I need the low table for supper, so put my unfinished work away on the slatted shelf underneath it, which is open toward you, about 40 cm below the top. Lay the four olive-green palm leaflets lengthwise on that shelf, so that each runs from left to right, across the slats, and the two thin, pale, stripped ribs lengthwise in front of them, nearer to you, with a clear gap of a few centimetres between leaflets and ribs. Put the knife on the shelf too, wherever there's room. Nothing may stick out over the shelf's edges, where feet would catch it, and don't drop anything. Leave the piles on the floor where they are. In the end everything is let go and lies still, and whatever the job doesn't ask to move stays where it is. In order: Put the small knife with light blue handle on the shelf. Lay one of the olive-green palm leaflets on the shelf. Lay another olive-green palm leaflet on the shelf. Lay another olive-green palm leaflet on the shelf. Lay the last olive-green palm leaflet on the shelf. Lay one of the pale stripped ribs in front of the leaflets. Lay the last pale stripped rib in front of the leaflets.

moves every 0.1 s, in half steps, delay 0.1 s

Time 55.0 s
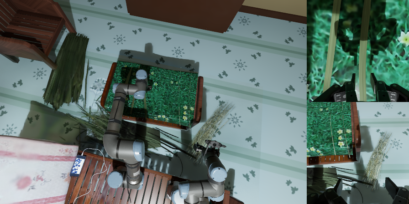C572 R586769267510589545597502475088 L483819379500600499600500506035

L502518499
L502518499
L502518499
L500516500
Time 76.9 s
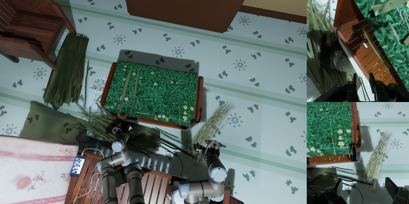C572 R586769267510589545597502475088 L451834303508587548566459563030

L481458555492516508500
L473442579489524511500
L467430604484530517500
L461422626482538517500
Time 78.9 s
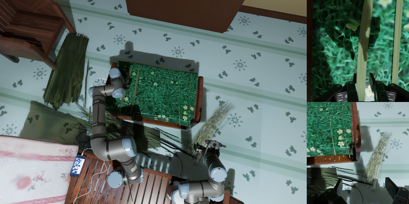C572 R586769267510589545597502475088 L440815384501600502599500488030

L503514520496508501500
L501510510
L499506504
L499504502
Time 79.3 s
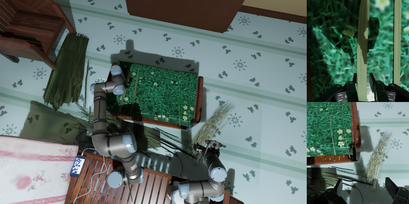C572 R586769267510589545597502475088 L440817387500600500599500483030

hold
hold
hold
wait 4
L500508500500498500515
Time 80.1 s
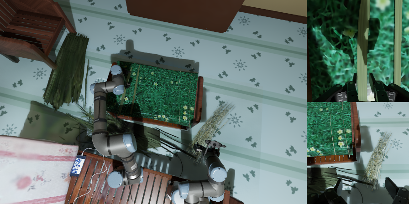C572 R586769267510589545597502475088 L440817388500600500599500483030

L500514500500498500515
L502520499500496500515
L502526499500496500515
L502526499
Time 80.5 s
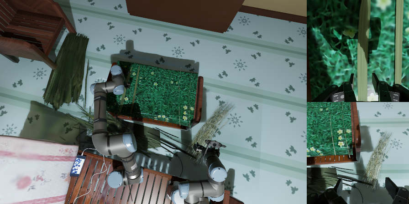C572 R586769267510589545597502475088 L440818388500600500599500484043

L502522499
L502520499
L501518498
L501518498
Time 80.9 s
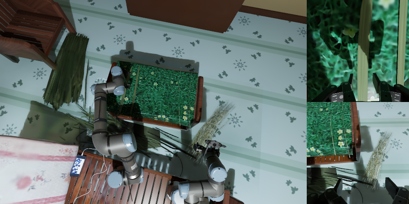C572 R586769267510589545597502475088 L440821388500600500599500485044

L501518498
L502516499
L502516499
L502514499
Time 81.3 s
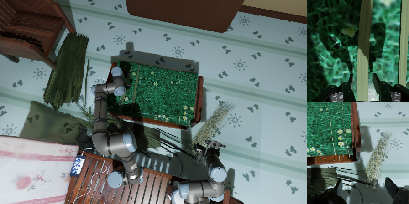C572 R586769267510589545597502475088 L440823388500600500599500485044

L502514499
L502512499
L502512499
L502510499
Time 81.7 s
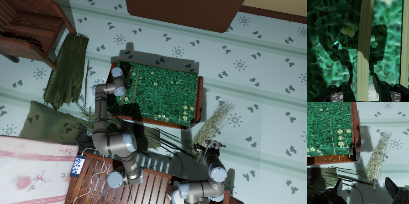C572 R586769267510589545597502475088 L440824388500600500599500485044

L502510499
L502510499
L502510499
L502510499
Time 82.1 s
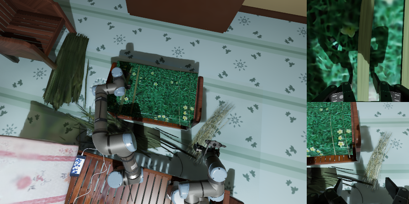C572 R586769267510589545597502475088 L440825388500600500599500485044

L501510498
L501510498
L501510498
L502508499
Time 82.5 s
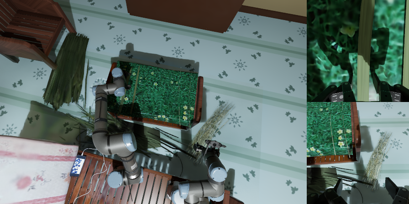C572 R586769267510589545597502475088 L440826388500600500599500485044

L502506499
L502506499
L501506498
L501506498
L501506498
L501506498
L501506498
L501506498
L501506498
L501506498
L501506498
L501506498
L501500498
L501496498
L501496498
L501496498
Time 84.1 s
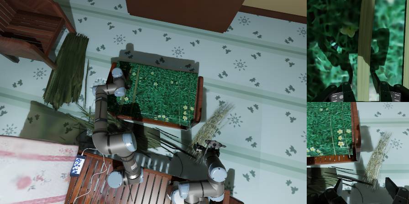C572 R586769267510589545597502475088 L440826388500600500599500485045

L502496499498500501460
L503498503500500500460
L503498503500500500460
hold
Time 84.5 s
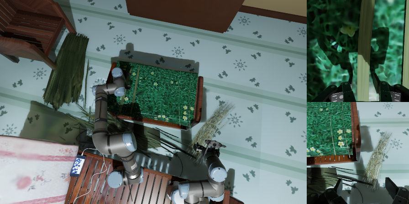C572 R586769267510589545597502475088 L440826388500600499599500485038

L502502501500500500469
L502502499500500500474
L500502500500500500474
L500490500500500500474
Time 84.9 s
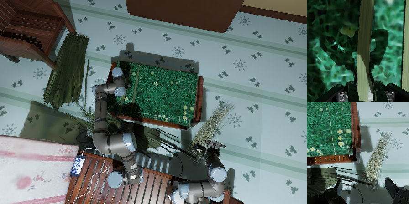C572 R586769267510589545597502475088 L440826388500600499599500485026

L500478500
L499466498
L499456498
L499450498
L499450498
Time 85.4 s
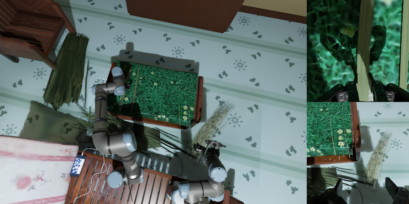C572 R586769267510589545597502475088 L440823388500600499599500485026

L499460498
L499472498
L499482498
L500488500
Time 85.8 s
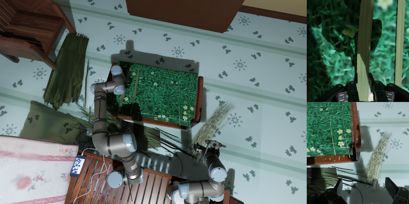C572 R586769267510589545597502475088 L440819388500600499599500485026

L500492500
L500492500
L500494500
L500496500
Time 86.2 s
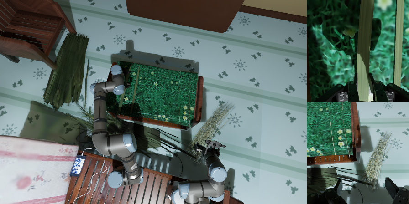C572 R586769267510589545597502475088 L440818388500600499599500485026

hold
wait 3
L499500496500498500490
L501496487502492499490
L502488475504484499490
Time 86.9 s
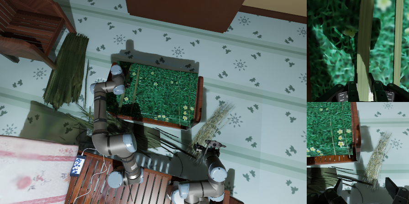C572 R586769267510589545597502475088 L440817388500600500599500485026

L503482456508474498490
L504474435511464495490
L506470414515454494490
L509468394516446492490
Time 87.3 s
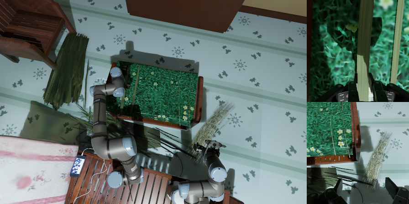C572 R586769267510589545597502475088 L441815383500600503600500494026

L514470374520438489490
L518474355521432486490
L521482337523426484490
L526494324524422481490
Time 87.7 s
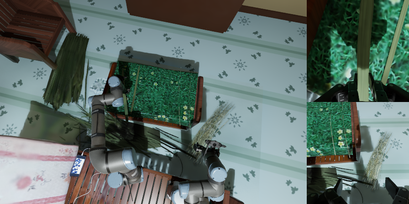C572 R586769267510589545597502475088 L442810369503599511598495519026

L531508312525418479490
L535524305525418477490
L539540302524418473490
L543556301523418471490
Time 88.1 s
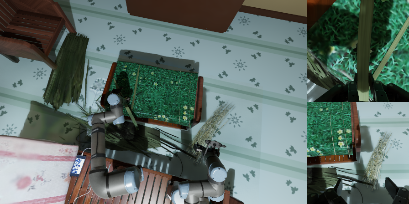C572 R586769267510589545597502475088 L446810347505597523586484549026

L544568304523420469490
L546580312523424469490
L546588322521428470490
L544594337519434470490
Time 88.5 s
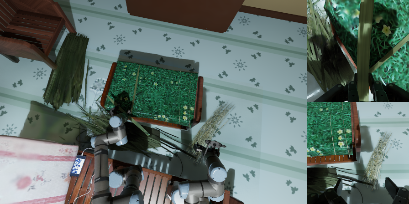C572 R586769267510589545597502475088 L451817324507594535563469571026

L542596354517442471490
L537592372516448473490
L532584394514456476490
L528570416511466480490
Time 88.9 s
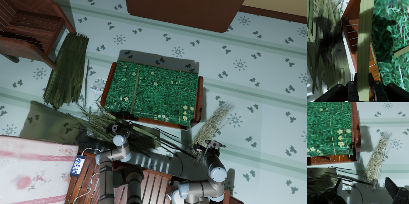C572 R586769267510589545597502475088 L456827306508590544539457581026

L519554439509476485490
L513536462504484491490
L507522478502492493490
L503512489
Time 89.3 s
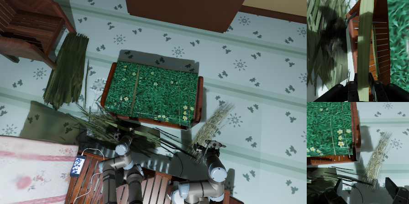C572 R586769267510589545597502475088 L458834298508587548526451583026

L502508493
L501506498
L501504498
hold
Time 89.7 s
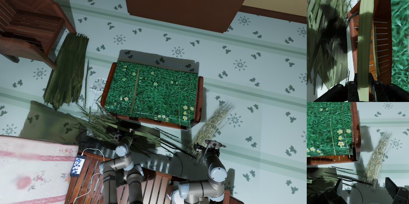C572 R586769267510589545597502475088 L458835297509587549524450583026

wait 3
L501502502
L502508508498498501490
L504518515
L509530527496498499490
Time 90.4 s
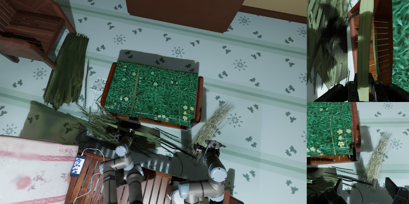C572 R586769267510589545597502475088 L459836297509587549524451584026

L514542538496496499490
L520558544495496497490
L526572551495496497490
L533590553493494498490
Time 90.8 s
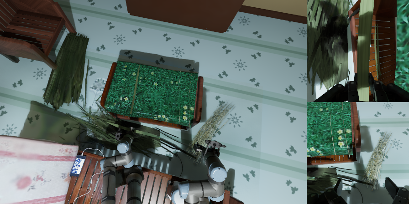C572 R586769267510589545597502475088 L460841300509588547522452585026

L540606551493494498490
L550622547493494498490
L558634539493494498490
L563644527493494498490
